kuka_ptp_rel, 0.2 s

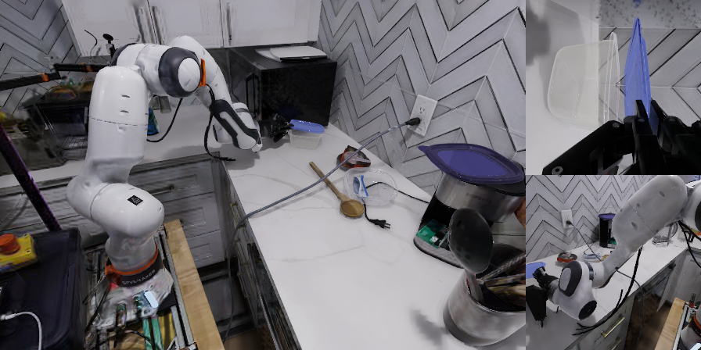R joints 36 23 -1 -114 -132 128 -120, 688 339 102, 99 0 -12, 12 0 99, 9. Camera 112 -558 582, 36 74 -57, 90 -44 -1

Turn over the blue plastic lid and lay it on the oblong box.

PTP_REL {A1 0.02, A2 0.06, A3 0.00, A4 0.10, A5 0.06, A6 0.01, A7 -0.06}
GRIP(0.0)
